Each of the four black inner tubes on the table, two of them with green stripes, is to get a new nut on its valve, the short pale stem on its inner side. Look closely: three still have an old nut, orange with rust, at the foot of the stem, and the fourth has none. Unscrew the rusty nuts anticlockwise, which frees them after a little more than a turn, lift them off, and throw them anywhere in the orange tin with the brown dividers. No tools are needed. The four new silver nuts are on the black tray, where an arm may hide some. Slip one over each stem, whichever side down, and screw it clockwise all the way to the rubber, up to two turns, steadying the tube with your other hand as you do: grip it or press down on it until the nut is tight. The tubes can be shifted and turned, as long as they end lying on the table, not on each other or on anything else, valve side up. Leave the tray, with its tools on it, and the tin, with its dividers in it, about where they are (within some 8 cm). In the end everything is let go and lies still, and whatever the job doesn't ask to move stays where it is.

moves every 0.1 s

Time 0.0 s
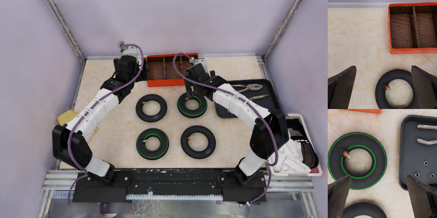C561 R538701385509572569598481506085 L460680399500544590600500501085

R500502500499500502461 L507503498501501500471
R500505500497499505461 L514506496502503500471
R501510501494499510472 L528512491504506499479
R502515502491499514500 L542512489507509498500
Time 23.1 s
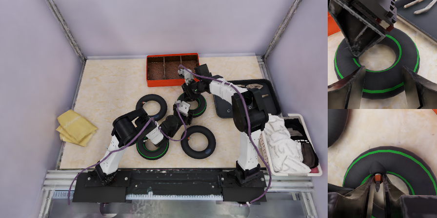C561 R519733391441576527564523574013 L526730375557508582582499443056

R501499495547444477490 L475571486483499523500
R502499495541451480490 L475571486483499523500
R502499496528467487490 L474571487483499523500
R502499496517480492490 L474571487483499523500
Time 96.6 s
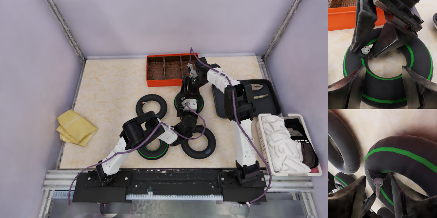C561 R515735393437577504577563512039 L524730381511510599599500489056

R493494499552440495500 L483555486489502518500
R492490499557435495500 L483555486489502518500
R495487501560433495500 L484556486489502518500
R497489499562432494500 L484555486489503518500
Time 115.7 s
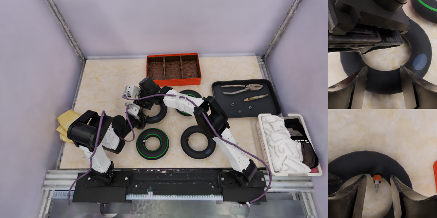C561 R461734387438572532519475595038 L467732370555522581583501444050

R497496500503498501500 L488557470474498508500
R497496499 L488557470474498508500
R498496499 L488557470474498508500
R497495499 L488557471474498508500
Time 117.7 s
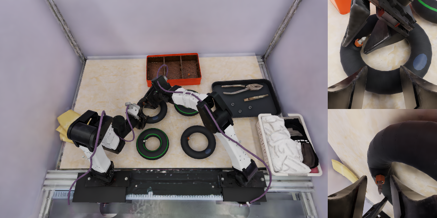C561 R462736387438571532559570461036 L467732370555522581583501444050

R502498504495504503500 L487557471474498508500
R503500503496503502500 L487557471474498508500
R503501503497502501500 L488557470474498508500
R503501502 L488557470474498508500
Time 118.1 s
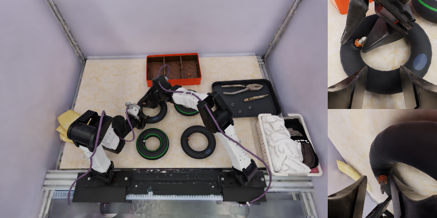C561 R462735388437571532557570457036 L467732370555522581583501444050

R502502501 L488557470474498508500
R501502501 L487557471474498508500
L487557471474498508500
R500502499 L488557470474498508500
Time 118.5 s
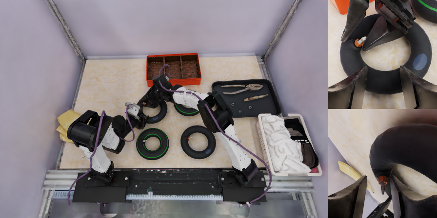C561 R462735388437571532556570456036 L467732370555522581583501444050

R500502499 L488557470474498508500
L488557470474498508500
L487557471474498508500
L487557471474498508500
L488557470474498508500
L488557470474498508500
L488557470474498508500
L487557471474498508500
L487557471474498508500
L488557470474498508500
R502502498500503500500 L488557470474498508500
R504503497501506501500 L488557470474498508500
R504503497501506501465 L487557471474498508500
R502497501501506502465 L487557471474498508500
R501497501501504500477 L487557471474498508500
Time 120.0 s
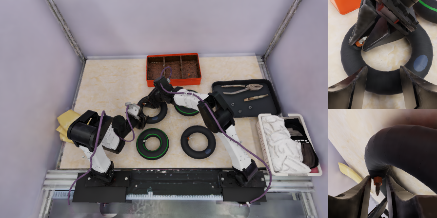C561 R463736388437570534554570454023 L467732370555522581583501444050

R500498501500503500478 L488557470474498508500
R501498501501503500478 L488557470474498508500
R500497501501503500478 L488557470474498508500
R500497501509494495490 L488557471474498508500
R499496502519484490490 L487557471474498508500
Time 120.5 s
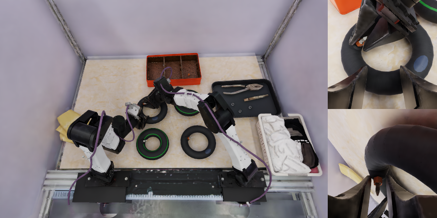C561 R463736388438570535555571455023 L467732370555522581583501444050

R498494502533468482490 L487557471474498508500
R498494502545454474490 L488557470474498508500
R499495503552446469490 L488557470474498508500
R497496503555442469489 L488557470474499508500
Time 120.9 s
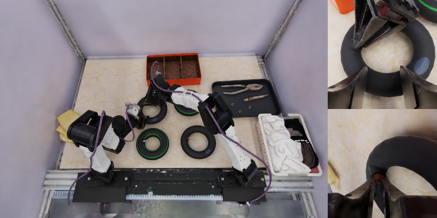C561 R464734387440571536578563505012 L466732370555522581583501444050

R494498503555440469489 L488557471474499508500
R500500500500500500489 L488557471474498508500
R500500500500500500490 L488557471474498508500
R500501499492507505490 L488557471474498508500
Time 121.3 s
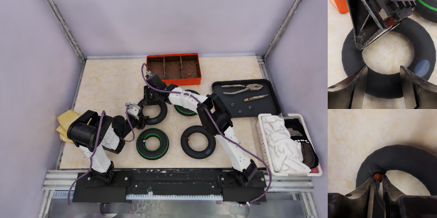C561 R464735386442572538581550530012 L467733370555522581582501443050

R498497498 L488556471474498508500
R498496500 L488556471474498508500
R498496500 L488556471474498508500
R496495501510486496490 L488556471474498508500
R493494502521474491490 L488556471474498508500
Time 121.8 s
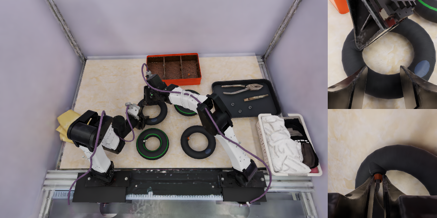C561 R464735386442572537581548534012 L467733370555522581582501443050

R491494504530463487490 L488556471474498508500
R489493505535458484490 L487556471474498508500
R488493504542451480490 L487556471474498508500
R487494504548446477490 L487556471474498508500
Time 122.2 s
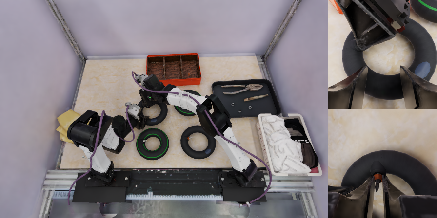C561 R463734386440572536566519572012 L467733370555522580582501443050

R488494503548448478490 L487557471474498508500
R489495503544452480490 L487556471474498508500
R490495503531467487490 L487556471474498508500
R492495504521479493490 L488556471474498508500
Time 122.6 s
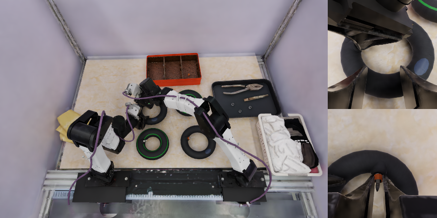C561 R462734385439572534531481593012 L467733370555522581582501443050

R493495504512488498528 L488556471474498507500
R494494504508493500528 L488556471474498507500
R494494504505496501526 L488556471474498507500
R495496502504497502500 L488556471474498507500
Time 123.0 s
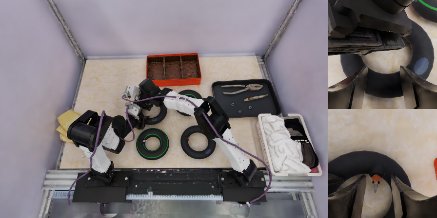C561 R462734386439571535524475594038 L467733370555522581582501443050

R496497501502498502500 L488556471474498507500
R496498500 L488556471474498507500
R498498499 L488556471474498507500
R498497500491509506500 L488556471474498507500
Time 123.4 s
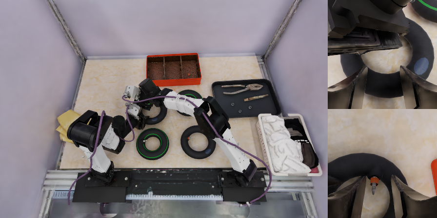C561 R461733387438569536523473593039 L467733370555522581582501443050

R499497500481518510500 L488556471474498507500
R500497502467533518500 L488556471474498507500
R501497505456544524500 L488556471474498507500
R502500506448552528500 L488556471474498507500
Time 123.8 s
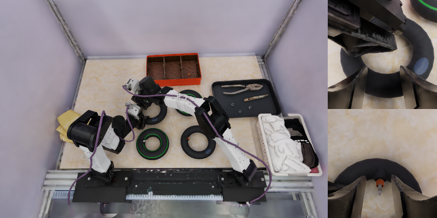C561 R459730386436567537549499587039 L467733370555522581582501443050

R506507507442556529500 L488556471474498507500
R507514504439557530500 L488556471474498507500
R505516500437557530500 L488556471474498507500
R504519497437557531500 L488556471474498507500
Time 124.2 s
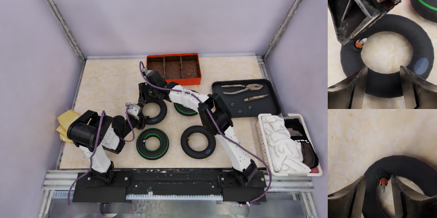C561 R462730389436567538577551539039 L467733370555522581582501443050

R504520495437557531500 L488556471474498507500
R502516497444552528495 L488556471474498507500
R500505501452547526495 L488556471474498507500
R497494505469533519500 L488556471474498507500
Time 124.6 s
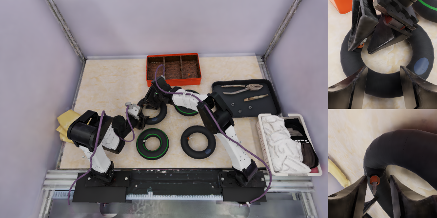C561 R463737386438571534565570472035 L467733370555522581582501443050

R498491507481521513500 L488556471474498507500
R500490507490512508500 L488556471474498507500
R501492506494507505500 L488556471474498507500
R503495505496505503500 L488556471474498507500
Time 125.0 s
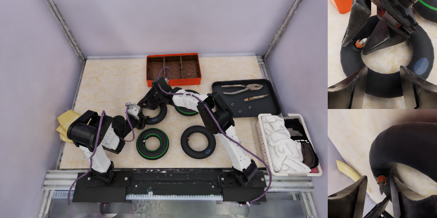C561 R462735386437569534556572458035 L467733370555522581582501443050

R504497504496504502500 L488556471474498507500
R504498504497503502500 L488556471474498507500
R504498503 L488556471474498507500
R503499503 L488556471474498507500
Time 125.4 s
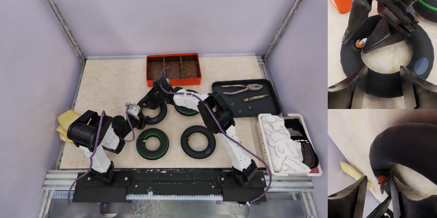C561 R463735387437569534553571454035 L467733370555522581582501443050

R501499501 L488556471474498507500
L488556471474498507500
R498503497 L488556471474498507500
R499503497 L488556471474498507500
R499503498 L488556471474498507500
R500503499 L488556471474498507500
R500503499 L488556471474498507500
R500503499 L488556471474498507500
R500503499 L488556471474498507500
R500503499 L488556471474498507500
R500503499 L488556471474498507500
R500502499 L488556471474498507500
R500502500 L488556471474498507500
R500502500 L488556471474498507500
R500502500 L488556471474498507500
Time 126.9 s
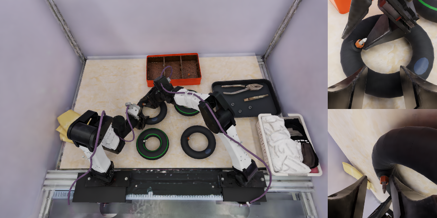C561 R463734388437569535552572454035 L467733370555522581582501443050

R500502500 L488556471474498507500
R501504497500503498500 L487558470474498508500
R502506495500505496500 L487559469473498508500
R502505494500506496500 L486560468472498508500
R501500496501506498500 L486562467472498508500
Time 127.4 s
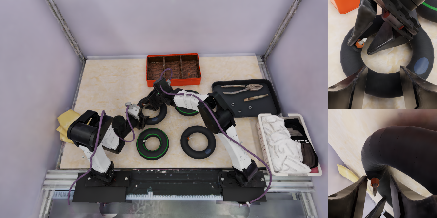C561 R464738386439571536554570453035 L467733370555522581582501443050

R500494500501505500466 L486562467472498508500
R500493501501504500466 L486562467472498508500
R502497499499503499478 L486562467472498508500
R502497499499503499478 L486562467471498508500
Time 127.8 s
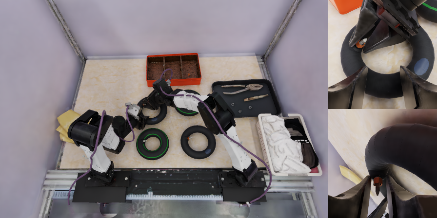C561 R463737387440570538553571453023 L467733370555522581582502443050

R502497499499503499478 L486562467471498508500
R501496500508493493490 L486562467471498509500
R501496500517482488490 L486562467471498509500
R499494500531465479490 L486562467471498508500
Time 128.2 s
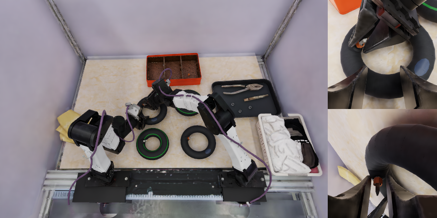C561 R463736386441570539557571459023 L467733370555522581582502443050

R499494501542452471490 L486562467471498508500
R500496501550443466479 L486562467471498508500
R497497502553439466489 L486561467471498509500
R493498503555437466489 L485561468471497509500
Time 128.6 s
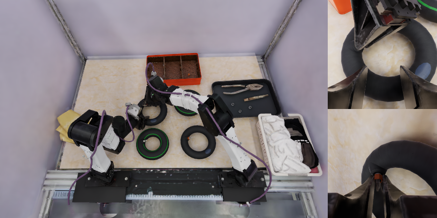C561 R464734385444572540582553521013 L467733370555522580582501443050

R500500500500500500489 L500500500500500500500
R500500500500500500490
R500501500492507505490 L500503499
R498497502 L499503499
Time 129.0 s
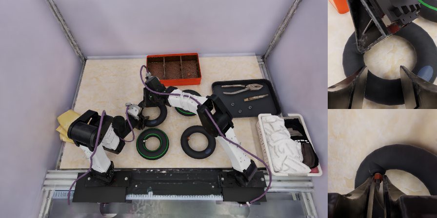C561 R464735384445573540584547528013 L467733369555522580582501443050

R499496503 L499503499
R499496503 L499503499
R496495505511486496490 L497511495495499501500
R495494507521473490490 L495519491491499503500
R493494509530462485490 L494527487488499504500
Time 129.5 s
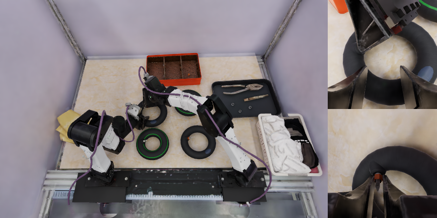C561 R464734384444573540582543537013 L467733369555522580582501443050

R491493511536456482490 L492535482484498505500
R490494511537456481490 L490543478480498506500
R491497510537458481490 L488551474477497507500
R492498511528469487490 L485559471473497508500
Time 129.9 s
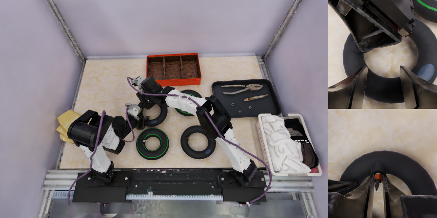C561 R463733383442572537562510578013 L467733369556522580582501443050

R492499512519480493490 L484565467470496509500
R493499512512489497528 L484565467470496509500
R493498512508494500528 L484565467470496509500
R492498511506496501525 L484564467470497509500
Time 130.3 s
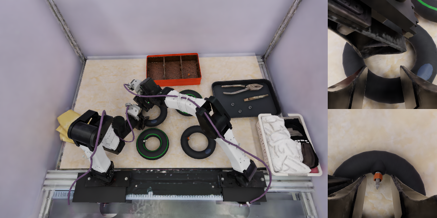C561 R463733383442572537553499585037 L467733369555522580582501443050

R492499511504497502500 L485564467471497509500
R492500509503498502500 L485563468471497509500
R494506506 L485563468471497509500
R499513502 L485563468471497509500
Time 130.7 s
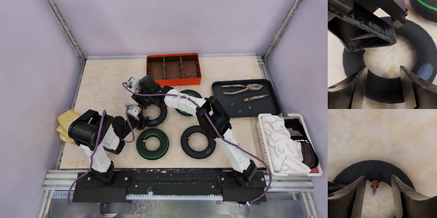C561 R460730386439569539550495586039 L467733369555522580582501443050

R501514500489510504500 L485563468470497509500
R501507501480520511500 L485563468470497509500
R502500502467535520500 L485563468470497509500
R503498503457546528500 L485563467470497509500
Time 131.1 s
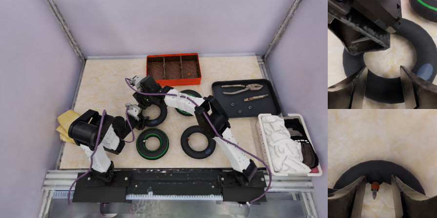C561 R461732387440569539564513576039 L467733369555521580582501443050

R504501501449554532500 L485563467470497509500
R504504499444558534500 L485563467470497509500
R503508494441559535500 L485563468470497509500
R504511488439559535500 L485563468470497509500
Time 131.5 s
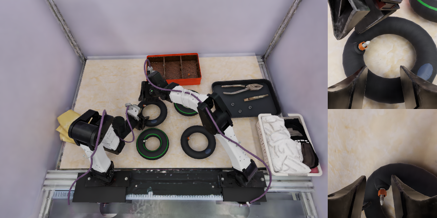C561 R462731392438566543577560519039 L467733369555521580582501443050

R505514484444552531495 L485563467470497509500
R505515481449545526495 L485563467470497509500
R504515479462530516500 L485563467470497509500
R503512480474518508500 L485563468470497509500
